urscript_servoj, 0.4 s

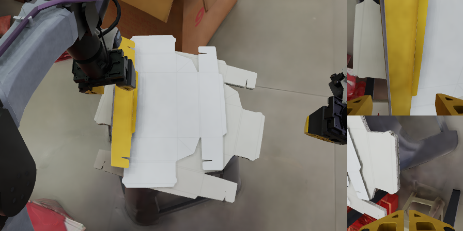R joints -16 110 79 -65 -29 -11, 338 -246 87, 5 49 -87, -11 -86 -50, 0. L joints -6 120 99 -71 11 -13, 388 160 96, -5 -19 -98, 14 -97 18, 50. Camera 118 7 700, 34 4 -94, 10 -99 0
servoj([-0.2865, 1.9235, 1.3824, -1.1356, -0.5114, -0.1925]) # right
rq_move(255) # right
servoj([-0.0961, 2.0867, 1.7329, -1.2473, 0.1948, -0.2329]) # left
rq_move(118) # left

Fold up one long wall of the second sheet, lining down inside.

servoj([-0.1401, 2.0849, 1.7366, -1.2275, 0.0354, -0.2744]) # left
rq_move(102) # left
